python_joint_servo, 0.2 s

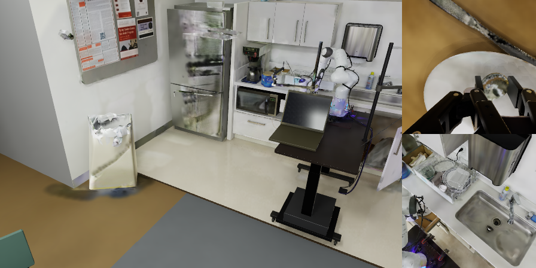R joints 33 47 18 -122 -91 149 86, 318 392 -112, 34 -9 -94, -65 70 -30, 35. Camera -3036 -241 1180, 76 45 -46, 51 -86 0
arm.servo_j([0.576, 0.821, 0.320, -2.129, -1.581, 2.606, 1.493])
arm.gripper.move(0.035)

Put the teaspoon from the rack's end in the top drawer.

arm.servo_j([0.591, 0.875, 0.311, -2.075, -1.654, 2.633, 1.559])
arm.gripper.move(0.000)
